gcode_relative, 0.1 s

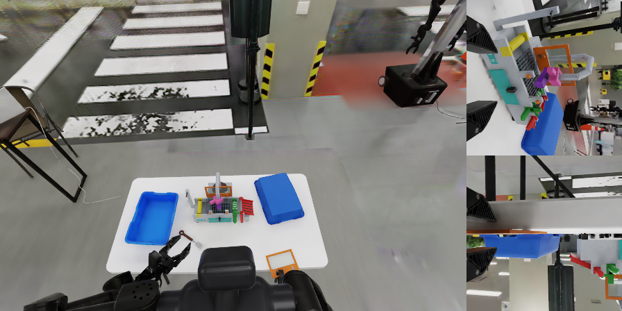R 187 -266 6, 100 -6 0, 0 0 100, 31. L 307 203 210, 78 -55 -31, -58 -81 -2, 59. Camera -77 -35 1304, 64 -1 -77, -5 -100 -2

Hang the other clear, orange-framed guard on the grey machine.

T1 G91 G1 X0.0 Y0.4 Z0.0 A0.1 B-0.2 C0.1 S0.0
T2 G91 G1 X0.0 Y0.0 Z0.0 A0.0 B0.0 C0.0 S59.1
